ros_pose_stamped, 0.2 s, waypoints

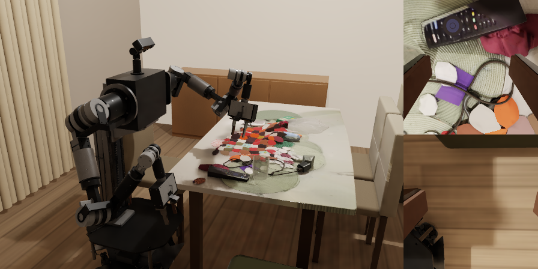R 394 -468 18, 21 2 -98, 0 -100 -2, 74. L 533 63 216, -9 -28 -96, -96 28 1, 56. Camera 954 -1610 839, -33 88 -34, 94 35 0
right_pose: {position: {x: 0.3945, y: -0.4684, z: 0.0177}, orientation: {x: -0.994, y: 0.002, z: -0.105, w: 0.011}}
right_gripper: {position: 0.0740}
left_pose: {position: {x: 0.5335, y: 0.0632, z: 0.2161}, orientation: {x: 0.595, y: -0.790, z: 0.086, w: 0.122}}
left_gripper: {position: 0.0561}

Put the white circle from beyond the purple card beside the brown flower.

left_pose: {position: {x: 0.5326, y: 0.0633, z: 0.2160}, orientation: {x: 0.593, y: -0.791, z: 0.087, w: 0.123}}
left_gripper: {position: 0.0550}
